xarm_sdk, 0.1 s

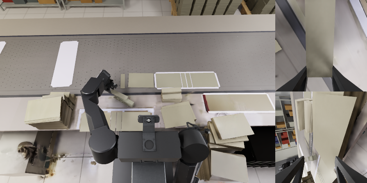R 206 -301 140, 84 26 -47, -45 -13 -88, 50. L 537 270 70, -18 -29 -94, -88 47 2, 37. Camera -159 43 1249, 50 0 -86, 0 -100 -1
right.set_servo_cartesian([206.4, -300.9, 139.8, -117.9, 0.5, -72.8])
right.set_gripper_position(425)
left.set_servo_cartesian([537.2, 270.2, 69.8, 178.8, -19.8, -117.9])
left.set_gripper_position(315)

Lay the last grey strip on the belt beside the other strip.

right.set_servo_cartesian([199.5, -304.5, 143.7, -117.7, 0.2, -73.0])
left.set_servo_cartesian([542.0, 268.6, 80.9, 180.0, -20.1, -118.7])
left.set_gripper_position(229)
